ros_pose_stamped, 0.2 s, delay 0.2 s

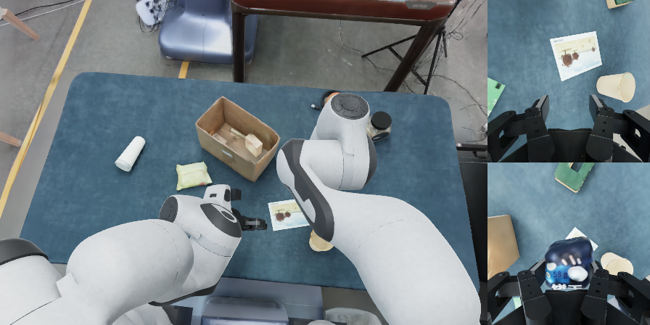R 433 -176 224, 0 0 -100, -60 -80 0, 47. L 296 -29 117, 15 -58 -80, -4 -82 58, 50. Camera 66 -10 1087, 40 3 -92, 10 -100 1
right_pose: {position: {x: 0.4326, y: -0.1763, z: 0.2239}, orientation: {x: 0.949, y: -0.316, z: -0.002, w: 0.000}}
right_gripper: {position: 0.0474}
left_pose: {position: {x: 0.2958, y: -0.0293, z: 0.1174}, orientation: {x: 0.950, y: 0.004, z: 0.079, w: 0.304}}
left_gripper: {position: 0.0498}

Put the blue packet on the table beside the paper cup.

right_pose: {position: {x: 0.4061, y: -0.2217, z: 0.2212}, orientation: {x: 0.945, y: -0.326, z: -0.003, w: 0.000}}
right_gripper: {position: 0.0079}
left_pose: {position: {x: 0.2978, y: -0.0194, z: 0.1173}, orientation: {x: 0.952, y: 0.068, z: 0.038, w: 0.295}}
left_gripper: {position: 0.0500}
